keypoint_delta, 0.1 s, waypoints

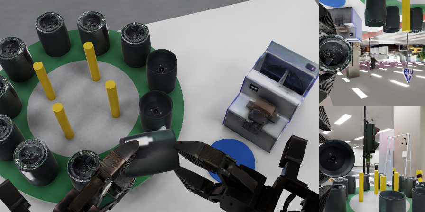R 8 620 268, -87 0 49, 0 100 0, 94. L -31 621 270, 63 1 77, 1 -100 1, 69. Camera 838, 0 87 50, 100 0 0

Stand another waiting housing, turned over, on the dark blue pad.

R488500509499525500501478499 L500500500500523499501476500
